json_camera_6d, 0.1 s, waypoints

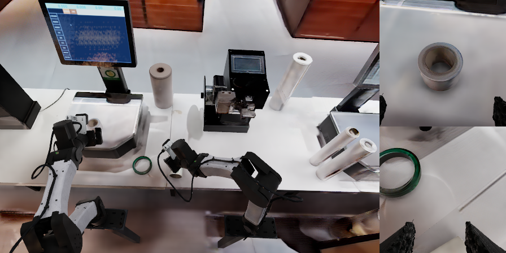R -95 145 981, -57 2 82, 63 -63 46, 45. L -429 21 900, -11 -33 94, 99 -6 10, 94. Camera 1000, 3 -55 -83
{"right": {"position": [-0.095, 0.145, 0.981], "rotation": [-0.524, -0.777, -0.348, 0.630, -0.629, 0.455], "gripper": 0.045}, "left": {"position": [-0.429, 0.021, 0.900], "rotation": [-0.024, -0.941, -0.337, 0.993, -0.060, 0.097], "gripper": 0.094}}

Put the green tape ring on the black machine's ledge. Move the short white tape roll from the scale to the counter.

{"right": {"position": [-0.129, 0.132, 0.983], "rotation": [-0.478, -0.775, -0.413, 0.633, -0.630, 0.450], "gripper": 0.045}, "left": {"position": [-0.429, 0.007, 0.898], "rotation": [-0.032, -0.911, -0.412, 0.994, -0.071, 0.079], "gripper": 0.094}}
